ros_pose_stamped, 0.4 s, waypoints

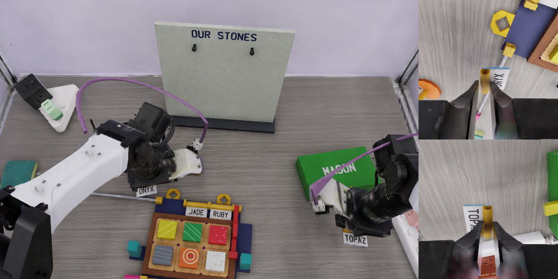R 252 -299 118, 4 30 -95, 99 -12 0, 12. L 381 138 76, 21 -17 -96, -97 -16 -18, 12. Camera -11 2 861, 54 -1 -84, -1 -100 1
right_pose: {position: {x: 0.2524, y: -0.2987, z: 0.1179}, orientation: {x: -0.738, y: -0.656, z: -0.117, w: 0.101}}
right_gripper: {position: 0.0116}
left_pose: {position: {x: 0.3815, y: 0.1380, z: 0.0758}, orientation: {x: -0.748, y: 0.650, z: -0.136, w: 0.003}}
left_gripper: {position: 0.0117}

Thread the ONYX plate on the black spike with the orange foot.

right_pose: {position: {x: 0.2627, y: -0.2583, z: 0.1274}, orientation: {x: -0.737, y: -0.657, z: -0.118, w: 0.101}}
right_gripper: {position: 0.0000}
left_pose: {position: {x: 0.4145, y: 0.1581, z: 0.1173}, orientation: {x: -0.780, y: 0.549, z: -0.299, w: -0.026}}
left_gripper: {position: 0.0000}
